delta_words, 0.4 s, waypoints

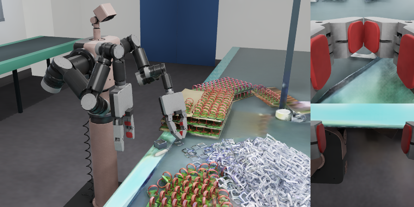R -135 695 1387, 4 100 1, -35 2 -94, 104. L 149 861 1770, 24 90 -35, -85 2 -53, 10. Camera 898, 0 34 94, 100 0 0

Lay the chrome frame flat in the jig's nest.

R left 2 near 2 tipaway 0 open 2 L down 20 tipleft 1 open 1
